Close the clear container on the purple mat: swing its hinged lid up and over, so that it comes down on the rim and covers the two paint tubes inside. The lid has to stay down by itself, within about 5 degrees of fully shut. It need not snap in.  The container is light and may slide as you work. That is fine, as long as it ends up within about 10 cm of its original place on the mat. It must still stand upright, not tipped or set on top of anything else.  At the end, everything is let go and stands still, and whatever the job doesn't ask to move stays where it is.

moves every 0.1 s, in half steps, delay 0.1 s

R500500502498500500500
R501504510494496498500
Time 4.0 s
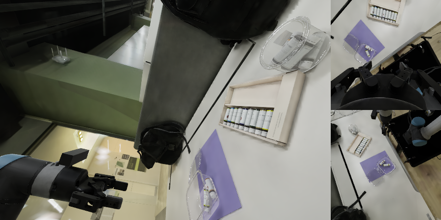C508 R404503301499600497560498420085

R502510522486492495500
R503516538477486490500
R504526558467482485500
R498536582457476479500
R490550606452468470500
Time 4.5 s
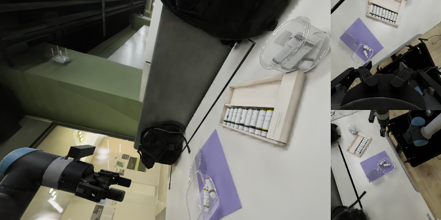C508 R405505306504599487564487425085

R474566630449462462500
R454582655447454452500
R429602675450448444500
R398620689453442438500
R411600648466454451500
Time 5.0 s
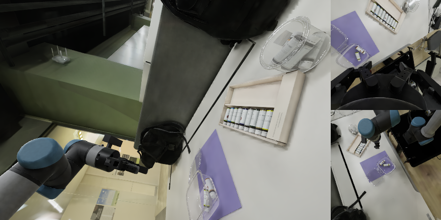C508 R400516328531588465572454448085

R384614650472450448500
R357628648476444444500
R379606613483454457500
R349624617486448451500
R325640611488444449500
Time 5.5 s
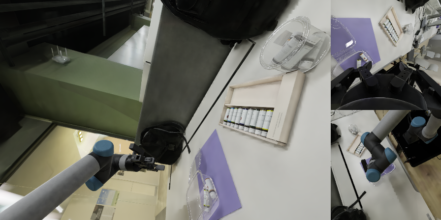C508 R382533349562571467567430474085

R355614583491454459500
R334628580495450458500
R322636567497448458500
R311644558499444458500
R314642544501446460500
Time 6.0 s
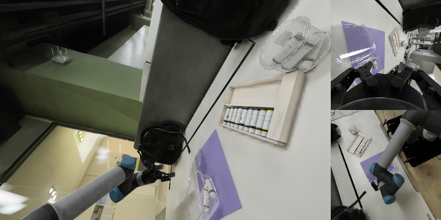C508 R357551363583554484553416492085

R337626530502452468500
R374598517502464476500
R417566508501476484500
R452540502501486490500
R476522500500492494500
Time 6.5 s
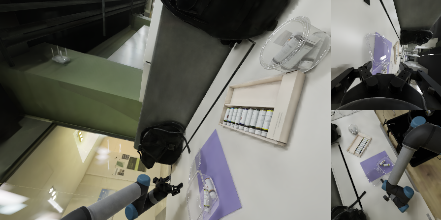C508 R337566367591542502542409501085

R490512499
R496508500
R498506498
R498506498
R500504498
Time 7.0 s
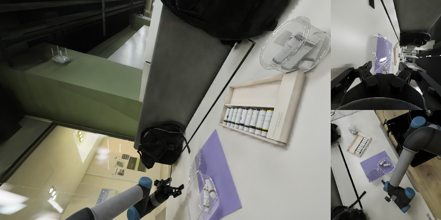C508 R336568367591540504540409501085

hold
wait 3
R508508499
R516518499
R524526500
R528532502
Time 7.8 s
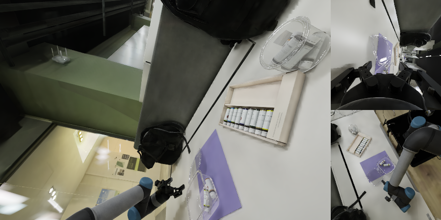C508 R337569366591540504540409501085

R532536502
R534538503
R532536502
R536528501
R542520501
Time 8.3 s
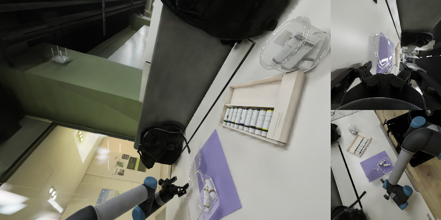C508 R341574367591540504540409501085

R546512501
R550508502
R552502504
R546498503
R542496505
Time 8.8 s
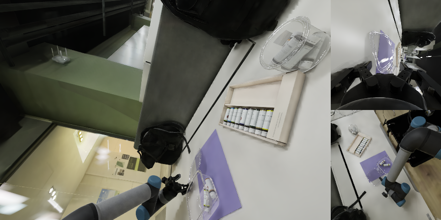C508 R348577366591540504540408502085

R536494505
R526484502516508501500
R518476499532514502500
R510468497546520503500
R507462492556524504500
